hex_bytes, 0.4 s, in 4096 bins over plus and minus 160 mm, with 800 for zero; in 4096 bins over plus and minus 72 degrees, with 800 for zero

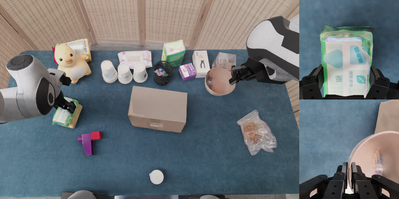R 322 615 315, -25 97 -3, -97 -25 -3, 5. L -362 772 253, -2 100 -9, 96 0 -27, 58. Camera 848, 1 93 36, 100 -1 0

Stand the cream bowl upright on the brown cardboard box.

93DD289308007FA7FEFEB8127FB8948027FE7FDA51
